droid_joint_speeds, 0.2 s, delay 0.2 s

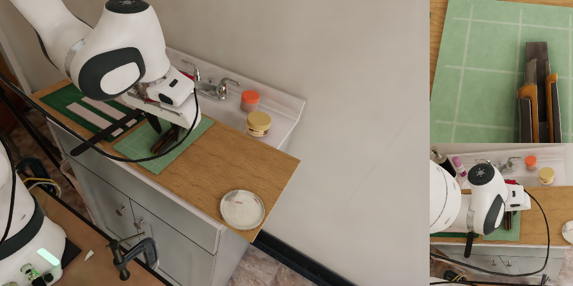R joints -9 -14 -1 -171 4 170 29, 367 -68 47, 24 0 -97, 6 -100 1, 52. Camera -36 -420 533, 63 34 -70, 53 -85 7

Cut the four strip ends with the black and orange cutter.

[0.02, 0.01, -0.02, 0.00, -0.02, 0.01, 0.01, 0.37]
